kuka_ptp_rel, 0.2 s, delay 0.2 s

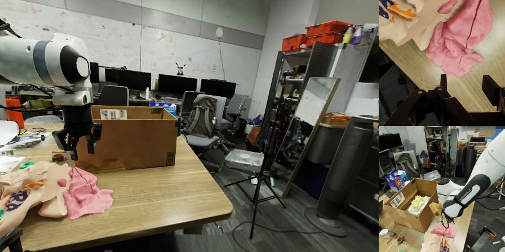R joints -9 1 27 -148 -7 147 126, 418 132 192, -2 -3 -100, 97 -23 -1, 47. Camera 3 -260 450, 96 12 -27, 15 -99 9

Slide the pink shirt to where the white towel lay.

PTP_REL {A1 0.29, A2 0.29, A3 -0.43, A4 -0.04, A5 0.16, A6 0.46, A7 -0.17}
GRIP(47.6)
